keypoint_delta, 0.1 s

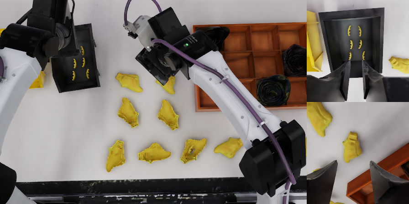R 31 767 251, -30 92 26, 64 -1 76, 60. L -225 727 293, -6 87 48, 99 2 10, 21. Camera 863, 0 98 19, 100 0 0

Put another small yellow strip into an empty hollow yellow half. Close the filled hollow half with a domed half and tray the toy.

R482521508528511483514508483 L486533521505511482496509483
